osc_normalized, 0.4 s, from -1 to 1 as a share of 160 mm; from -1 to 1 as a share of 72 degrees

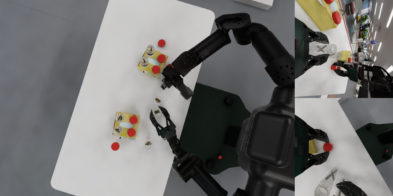R 383 -164 14, 0 0 -100, 48 88 0, 42. L 406 -2 52, 66 -67 -33, -71 -70 0, 39. Camera 441 39 1372, 2 -6 -100, -95 -31 0

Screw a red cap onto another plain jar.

[-0.020, 0.096, 0.299, 0.088, -0.038, 0.020, 0.23, 0.011, 0.053, 0.128, 0.081, -0.032, -0.003, 0.50]
